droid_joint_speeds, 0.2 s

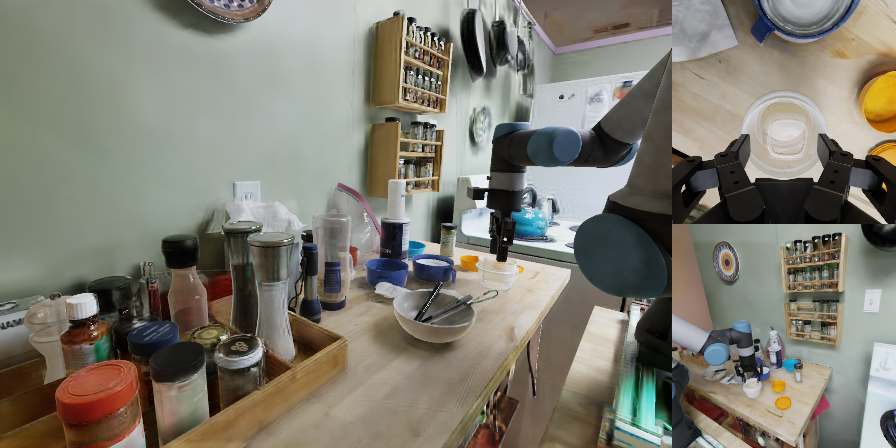R joints -219 -99 141 -132 -90 -69, 337 -101 89, 0 0 -100, 50 -86 0, 62. Camera 98 730 304, 67 -71 -19, -72 -69 1

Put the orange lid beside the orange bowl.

[-0.01, -0.18, -0.12, 0.29, 0.00, 0.13, 0.00]
